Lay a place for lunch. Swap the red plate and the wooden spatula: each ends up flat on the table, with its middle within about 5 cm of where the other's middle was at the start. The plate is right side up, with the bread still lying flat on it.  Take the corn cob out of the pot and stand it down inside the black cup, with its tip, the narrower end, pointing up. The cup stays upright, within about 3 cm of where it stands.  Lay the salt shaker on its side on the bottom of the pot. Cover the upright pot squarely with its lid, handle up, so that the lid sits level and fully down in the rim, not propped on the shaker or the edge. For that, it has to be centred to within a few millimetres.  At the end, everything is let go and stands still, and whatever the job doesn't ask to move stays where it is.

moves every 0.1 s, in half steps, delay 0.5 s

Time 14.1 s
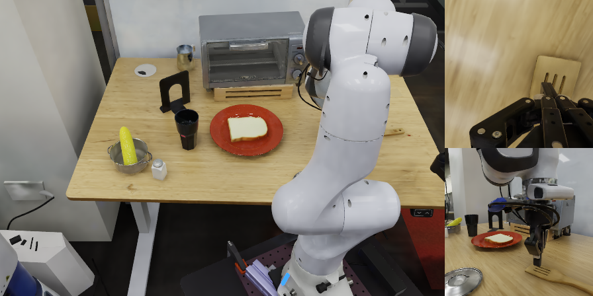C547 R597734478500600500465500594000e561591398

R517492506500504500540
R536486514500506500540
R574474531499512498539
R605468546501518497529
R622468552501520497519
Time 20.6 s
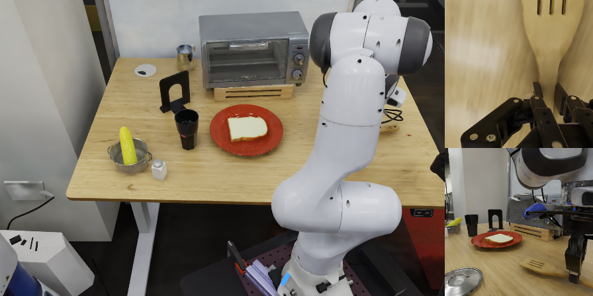C547 R614736485500600500474500597021e565597407

R335478422503468498490
R336478424503468498490
R349480430503472498490
R360484438503474498490
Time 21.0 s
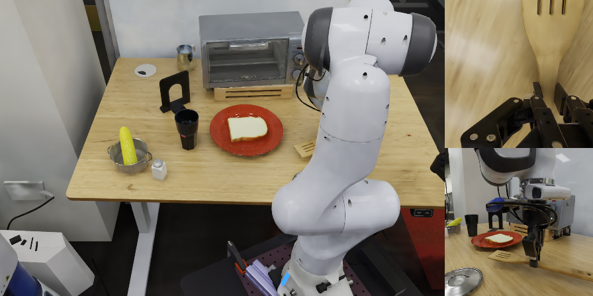C547 R588734474500600499457501590021e560589395

R401504456503482498490
R436524473503488498490
R473532490
R494534501
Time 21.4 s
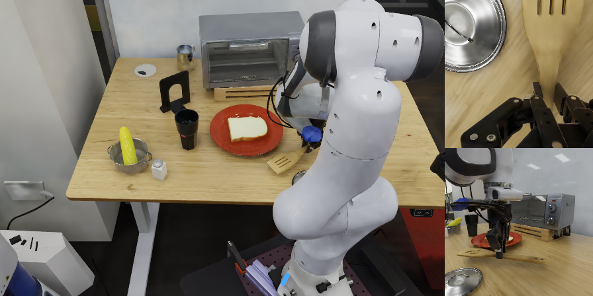C547 R565734464500600499442501582021e557585385

R502528511
R502524515
R500514516
R498508517
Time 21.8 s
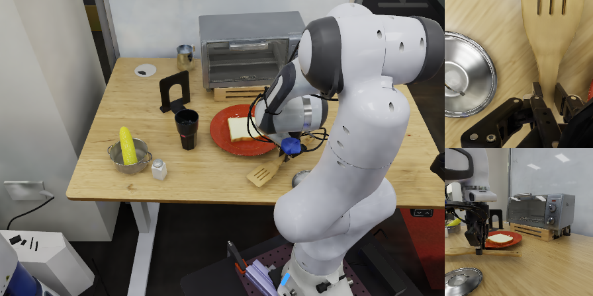C547 R548736455499600500433499574021e555584380

R498504517
R497500518
R497500518
R497500518
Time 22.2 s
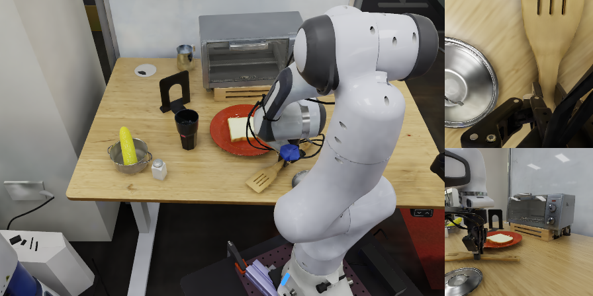C547 R549740454500600500433500574021e554585383

R497500515
R498502513
R500502507
hold
hold
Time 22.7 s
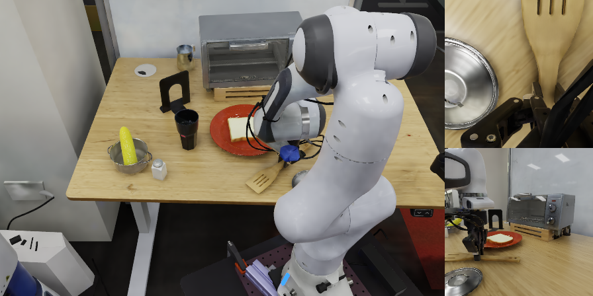C547 R549740455500600501433499574021e554585384

hold
R501498497
R501498497
R501498497
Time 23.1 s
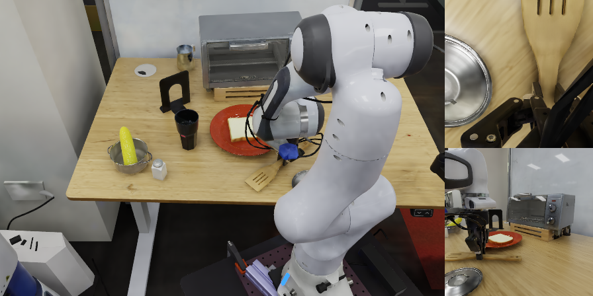C547 R548740457500600501433499574021e553585385

R501498497
hold
hold
hold
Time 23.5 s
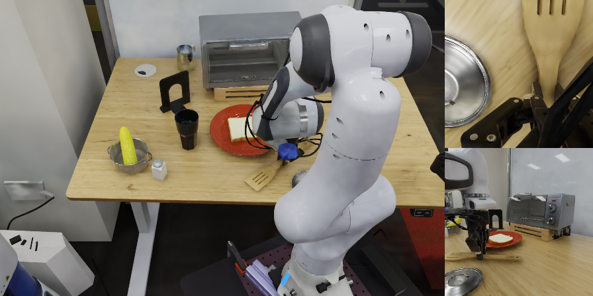C547 R548740457500600501433500575021e553585386

hold
R502498499500500500522
R502498499500500500522
R500498500500500500522
R499498498500500500513
hold
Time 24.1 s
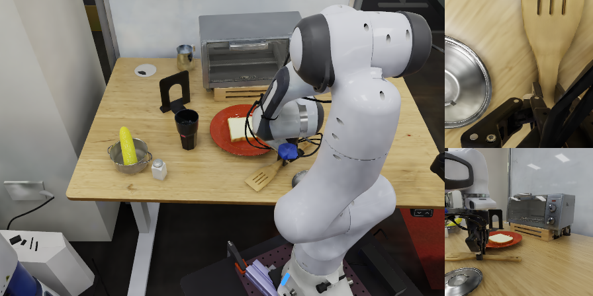C547 R548741457501600500433500575021e553585386

hold
hold
hold
hold
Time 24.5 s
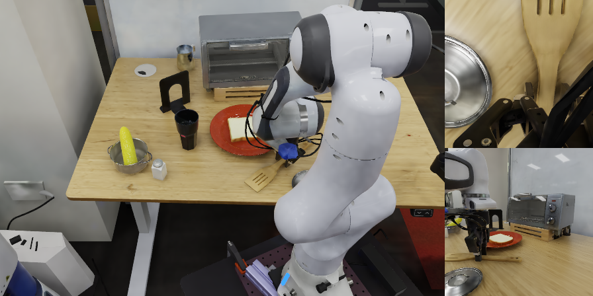C547 R549740457501600500434500575041e553585385

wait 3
R499478498
R498454497
R457434493499488498500
R418422490497480499500
R368430484496470500500
R337442481495462499500
R322454480493458500500
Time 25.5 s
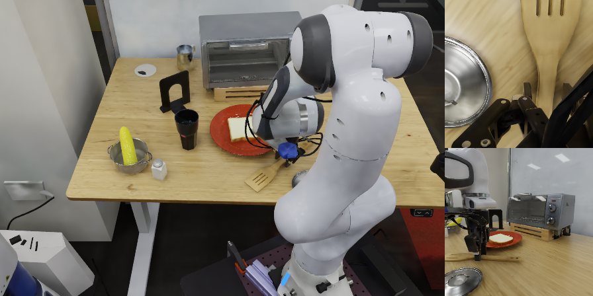C547 R548739456501600499434501575042e554585383

R318464481490458499500
R317468483488460500500
R317472488489460502500
R313476497488460503500
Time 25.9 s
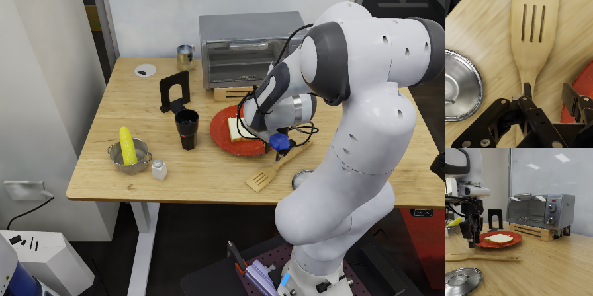C547 R533728454501600497424502566042e554583374

R310482506485458502500
R309486521483456503500
R305488534483454503500
R306490552482454506500
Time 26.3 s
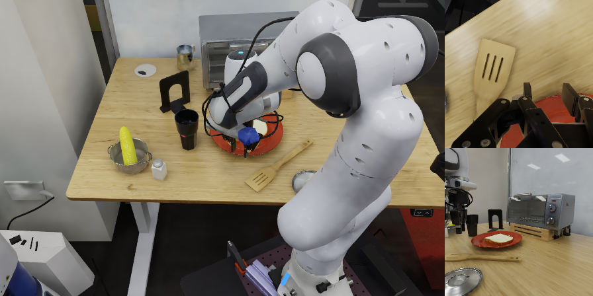C547 R509722450503600495413505549042e551582372

R304492565481454507500
R305494578481454507500
R306496587479454508500
R304498593479454508500
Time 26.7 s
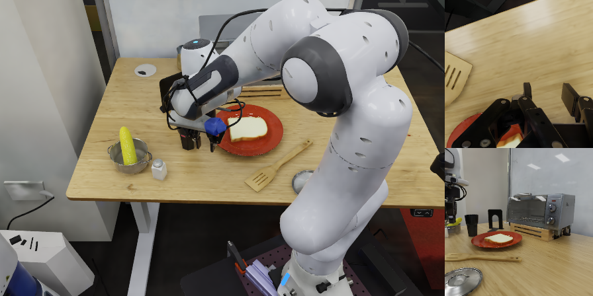C547 R483714448504600492405506530042e544584377

R304500597479454508500
R317504592482456508500
R328506590484460509500
R353502585490468510500
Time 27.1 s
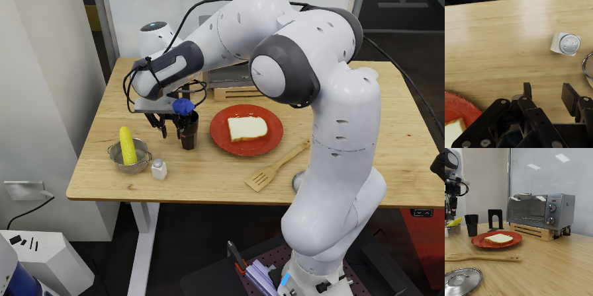C547 R455707457506599487400506506042e530592390

R373490585495476512500
R403480577499484514500
R435482559501490513500
R461500536499492510500
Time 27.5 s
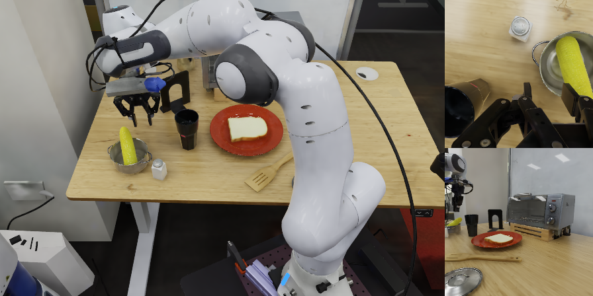C547 R434706464510597478401506485042e516607403

R476516523499494505500
R480526514499494505500
R484528512498494504500
R485524511498494504500
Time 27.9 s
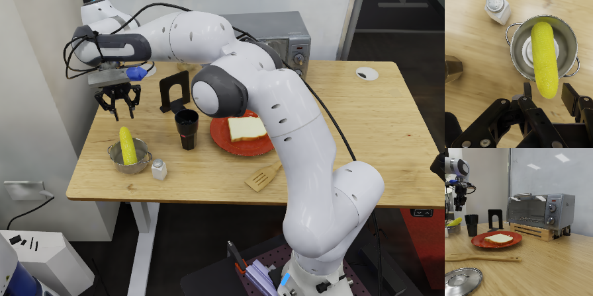C547 R422704471509597477403504477042e507621410

R490516510
R495506507
R500498504
R503492501
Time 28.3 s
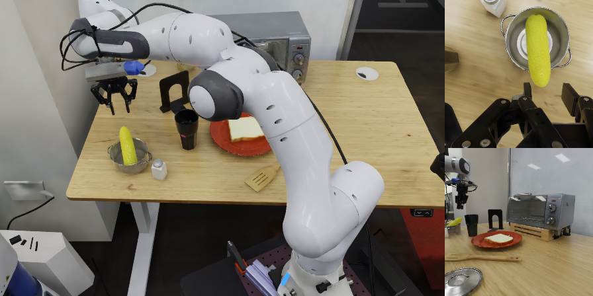C547 R419703474507597477403502476042e505625412

R503492498
R502496496
R501498495
R504500495
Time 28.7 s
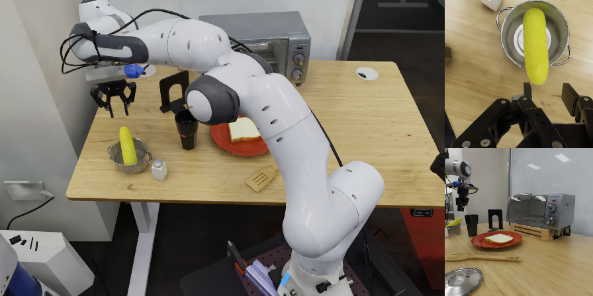C547 R417706475507597477403500474042e504629413

R502500496
R503500498
R503500498
R503500498
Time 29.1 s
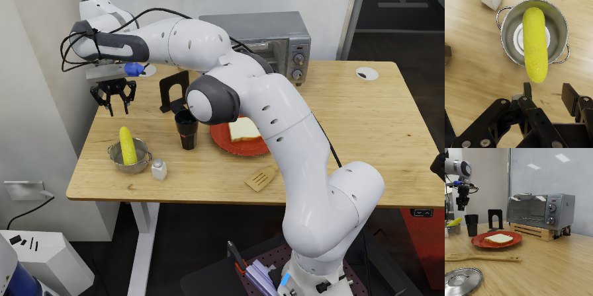C547 R417705475506597477403500474042e504629413

R503500498
R502500496
R503500498
R503498498
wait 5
R499502503
R499502503
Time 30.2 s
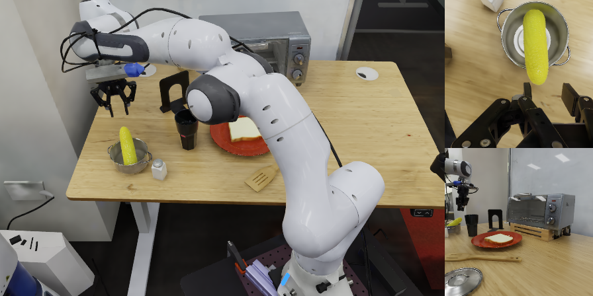C547 R418705475507597476404500474042e504629413

R498502504
R497502502
R497502502
R497502502
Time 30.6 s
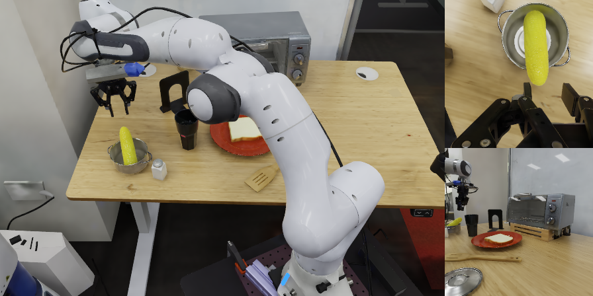C547 R418705475507597477403500474042e504628413

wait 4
R500518496500500500520
R501536490500500500520
R504560484500498500517
R509574479500498500508
R512570477
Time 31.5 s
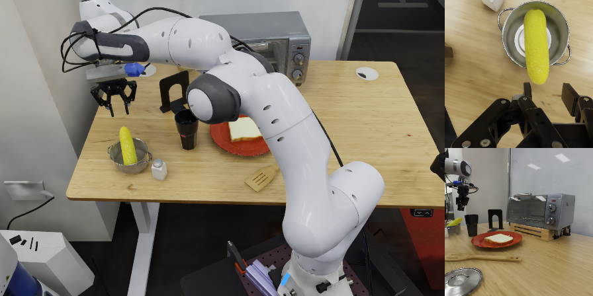C547 R418705475507597477403500474042e504628413

R513560479
R512540481
R511524487499496498500
R510512490
